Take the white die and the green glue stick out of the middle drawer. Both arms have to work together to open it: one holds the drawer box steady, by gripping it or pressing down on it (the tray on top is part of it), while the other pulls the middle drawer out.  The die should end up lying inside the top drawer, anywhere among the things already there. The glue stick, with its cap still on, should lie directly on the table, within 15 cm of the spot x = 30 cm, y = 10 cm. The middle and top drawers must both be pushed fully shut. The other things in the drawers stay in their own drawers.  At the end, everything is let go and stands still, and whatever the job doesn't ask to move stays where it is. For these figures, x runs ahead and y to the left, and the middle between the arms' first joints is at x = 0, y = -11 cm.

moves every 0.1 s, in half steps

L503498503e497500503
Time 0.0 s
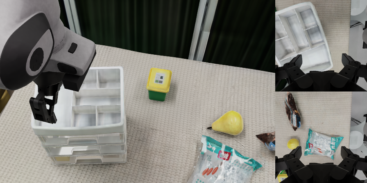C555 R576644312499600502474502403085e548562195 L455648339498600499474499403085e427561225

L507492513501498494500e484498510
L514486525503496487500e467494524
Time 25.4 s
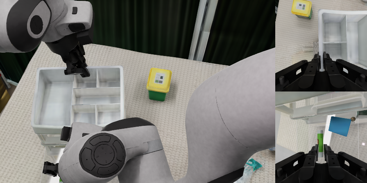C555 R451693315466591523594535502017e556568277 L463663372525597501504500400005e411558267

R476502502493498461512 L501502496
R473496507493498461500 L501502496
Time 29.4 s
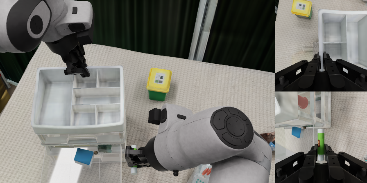C555 R495685319454587518589546503014e605575258 L463663372525597501504500400005e411558267

R500570502 L501502496
R489576505 L501502496
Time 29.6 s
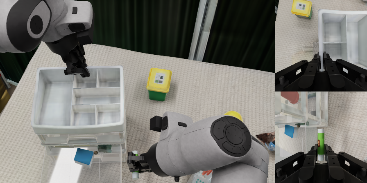C555 R495693319454587518589546503014e597573264 L463663372525597501504500400005e411558267

R491580504 L501502496
R493580504e497560591 L501502496
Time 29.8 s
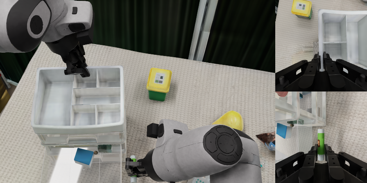C555 R494700319455587518589545503014e589573272 L463663372525597501504500400005e411558267

R497578505e570602578 L501502496
R501572506 L501502496
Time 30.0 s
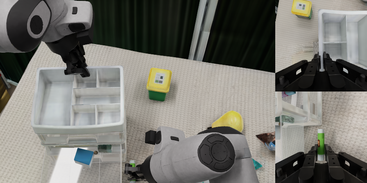C555 R493709319454587518589546503014e595583280 L463663372525597501504500400005e411558267

R503542503 L501502496
R499520506 L501502496
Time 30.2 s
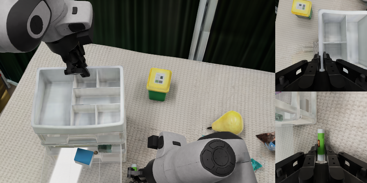C555 R494713319454587518589546503014e600590283 L463663372525597501504500400005e411558267

R493504506 L501502496
R496504501 L501502496
